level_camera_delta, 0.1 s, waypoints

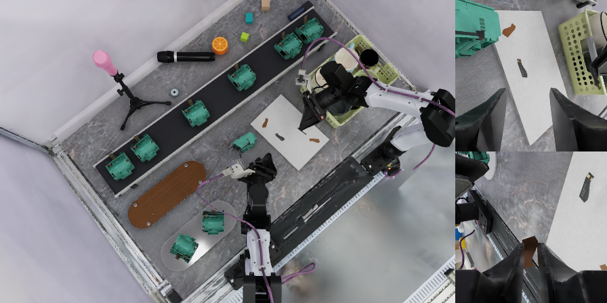R 240 1276 337, -79 50 -37, 27 81 52, 13. L 111 1280 228, 0 31 95, 66 -71 23, 38. Camera 1402, 0 98 19, 100 0 0

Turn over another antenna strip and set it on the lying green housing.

R491478490484506514499 L515490491501514478499
